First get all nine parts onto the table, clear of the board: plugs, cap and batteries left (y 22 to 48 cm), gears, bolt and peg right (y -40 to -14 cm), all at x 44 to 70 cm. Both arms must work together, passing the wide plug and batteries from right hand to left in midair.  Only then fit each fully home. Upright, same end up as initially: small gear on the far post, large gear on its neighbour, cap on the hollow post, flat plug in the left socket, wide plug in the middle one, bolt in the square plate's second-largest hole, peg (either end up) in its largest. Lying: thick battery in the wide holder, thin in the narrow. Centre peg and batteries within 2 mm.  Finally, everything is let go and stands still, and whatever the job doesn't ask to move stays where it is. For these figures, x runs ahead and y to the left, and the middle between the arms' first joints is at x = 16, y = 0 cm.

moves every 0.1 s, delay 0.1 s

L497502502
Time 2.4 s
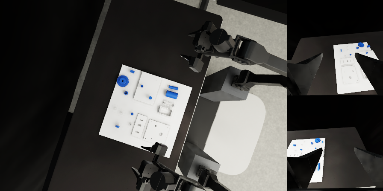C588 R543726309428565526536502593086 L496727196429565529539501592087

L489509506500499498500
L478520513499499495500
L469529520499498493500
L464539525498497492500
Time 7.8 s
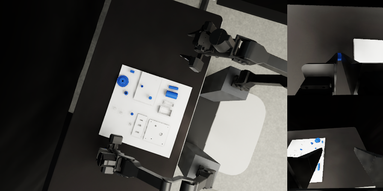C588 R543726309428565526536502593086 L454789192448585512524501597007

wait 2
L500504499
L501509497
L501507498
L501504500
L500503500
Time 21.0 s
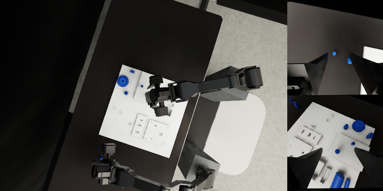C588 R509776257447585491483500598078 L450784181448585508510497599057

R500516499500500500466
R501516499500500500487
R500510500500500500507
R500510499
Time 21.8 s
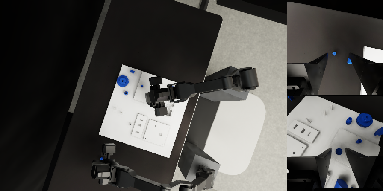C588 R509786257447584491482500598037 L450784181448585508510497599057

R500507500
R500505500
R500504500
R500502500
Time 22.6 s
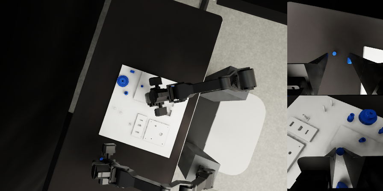C588 R509789257448585491482500598013 L450784181448585508510497599057

hold
hold
R500499500
R500497500
R500490500
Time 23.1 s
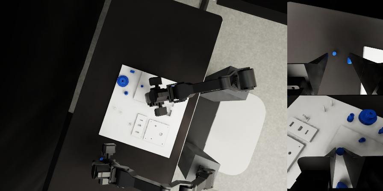C588 R509789257448585491482500598013 L450784181448585508510497599057

R500484500
R508474509500502500490
R517466518500504500490
R513477514500504500490
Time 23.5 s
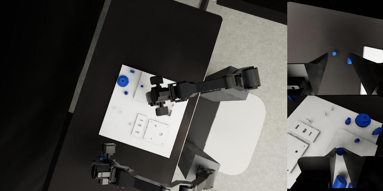C588 R511782259448585491484500599013 L450784181448585508510497599057

R505492504
hold
hold
hold
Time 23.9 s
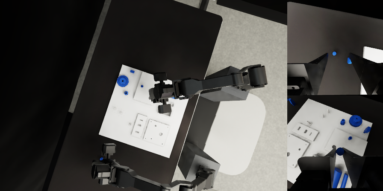C588 R513778261448585493486500599013 L450784181448585508510497599057

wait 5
R502501505
R511504518500504500490
R522509533500508500490
R533513543500511500490
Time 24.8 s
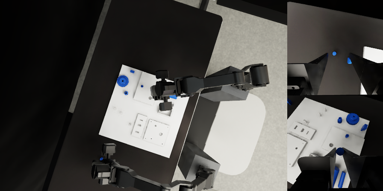C588 R516779266447585495490500599013 L450784181448585508510497599057

R540516547500512500490
R544517545500512499490
R543517538500512499490
R537515528500510500490
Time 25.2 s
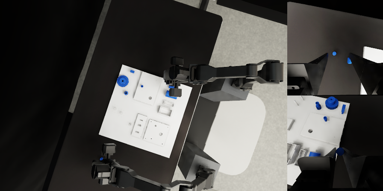C588 R532785284448585504507500600013 L450784181448585508510497599057

R523510516500506500490
R509504506
R502501501
hold
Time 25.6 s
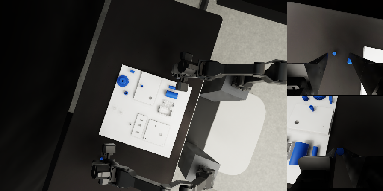C588 R539788290448585508514500599013 L450784181448585508510497599057

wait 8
R499504500
R499509500
R500510500
R501508500
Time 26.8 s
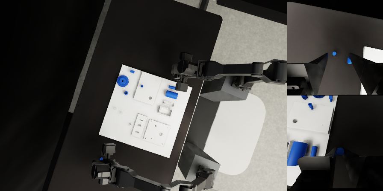C588 R539790290448585508514500599013 L450784181448585508510497599057

R500504500
hold
R500501500500499500514
R500500500500499500513
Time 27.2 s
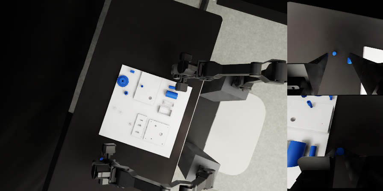C588 R539791290448585508514500599013 L450784181448585508510497599057

R501501500500500500512
hold
hold
hold
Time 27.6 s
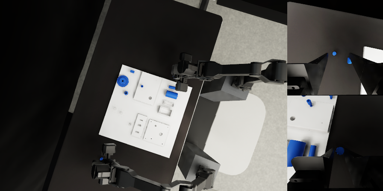C588 R539791289448585507513500599024 L450784181448585508510497599057

hold
R500481500
R501463500
R492460497500499501509
R486470494500498500509
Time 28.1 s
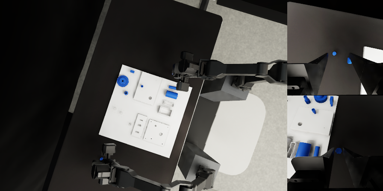C588 R539783289448585507513500599026 L450784181448585508510497599057

R488484496500499500505
R496495499
hold
hold
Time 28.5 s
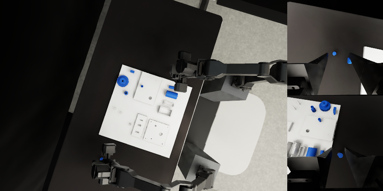C588 R536777288448585506511500599033 L450784181448585508510497599057

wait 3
R494499498
R480498495500497500500
R461498489500495501500
R446499484500494501500
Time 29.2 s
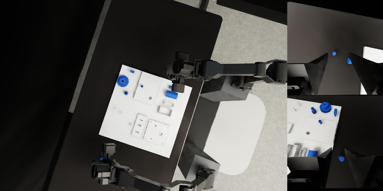C588 R531777287448585506510500599033 L450784181448585508510497599057

R439504477500492501500
R438510474500492501500
R445515474500493500500
R456514477500494500500
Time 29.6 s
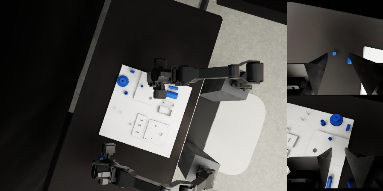C588 R508780278447585500500500600033 L450784181448585508510497599057

R473509485500496501500
R489504493
R497501498
hold
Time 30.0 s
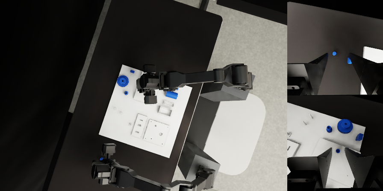C588 R498784272447585498495500600033 L450784181448585508510497599057

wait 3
R499505500
R500512500
R500515500
R500512500
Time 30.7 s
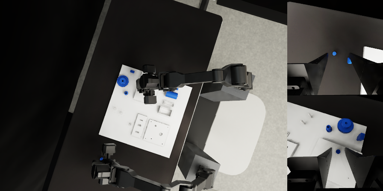C588 R498787272447585498495500600033 L450784181448585508510497599057

R500507500
R501504500
R501502500
R500501500500500500473
